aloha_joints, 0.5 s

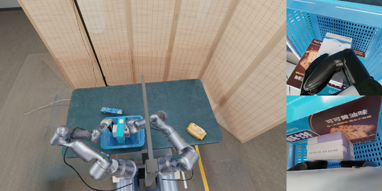R joints 125 -91 13 -77 88 52 -52, 316 102 107, -34 59 -73, 87 -11 -49, 21, tips -17 96 112, -34 118 133, -35 78 86, -47 79 69, -62 78 62. L joints -48 -52 -17 -122 -9 40 56, 326 247 112, -32 -54 -78, 93 -3 -36, 22, tips 18 96 111, 39 119 131, 37 79 83, 48 81 66, 63 81 57. Camera -137 18 1277, 56 -3 -83, -7 -100 -1
[-0.845, -0.908, -0.288, -2.130, -0.155, 0.691, 0.974, 0.22, 0.018, 0.096, 0.111, 0.039, 0.119, 0.131, 0.037, 0.079, 0.083, 0.048, 0.081, 0.066, 0.063, 0.081, 0.057, 2.189, -1.585, 0.225, -1.339, 1.543, 0.915, -0.909, 0.21, -0.017, 0.096, 0.112, -0.034, 0.118, 0.133, -0.035, 0.078, 0.086, -0.047, 0.079, 0.069, -0.062, 0.078, 0.062]

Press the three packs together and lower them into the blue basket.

[-0.782, -1.078, -0.282, -2.039, -0.036, 0.700, 0.964, 0.20, 0.018, 0.096, 0.111, 0.039, 0.119, 0.131, 0.037, 0.079, 0.083, 0.048, 0.081, 0.066, 0.063, 0.081, 0.057, 2.155, -1.708, 0.217, -1.263, 1.438, 0.849, -0.843, 0.20, -0.017, 0.096, 0.112, -0.034, 0.118, 0.133, -0.035, 0.078, 0.086, -0.046, 0.079, 0.069, -0.062, 0.078, 0.062]
